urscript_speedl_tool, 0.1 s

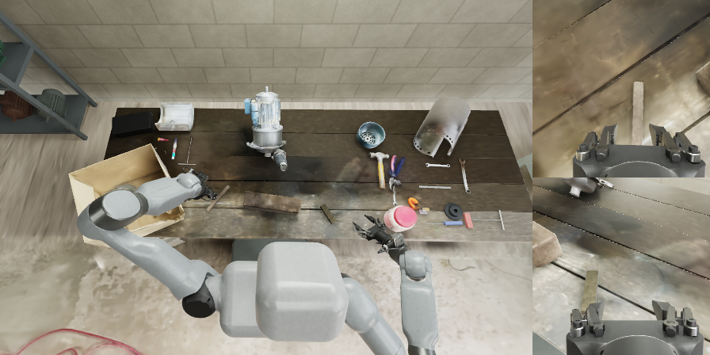R 414 1148 213, -34 69 64, 87 -3 49, 66. L -272 1190 359, 15 96 23, 81 1 -58, 45. Camera 1278, -1 94 34, 100 1 0

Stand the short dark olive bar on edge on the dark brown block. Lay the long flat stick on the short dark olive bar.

speedl(in_tool([-0.031, -0.065, 0.074, -0.01, -0.08, -0.06]), a=5) # right
rq_move(92) # right
speedl(in_tool([-0.018, 0.007, 0.048, 0.01, -0.10, 0.11]), a=5) # left
rq_move(129) # left
